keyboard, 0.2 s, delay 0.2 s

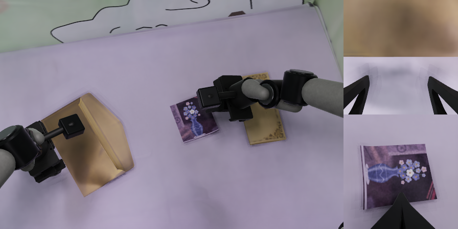R 91 1061 428, -59 81 -2, -23 -14 96, 0. L -274 1060 312, 9 99 5, 51 -1 -86, 71. Camera 1092, 0 93 37, 100 0 0

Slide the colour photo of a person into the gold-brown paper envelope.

R> f2 L> a1 f2 w1 e1 x1
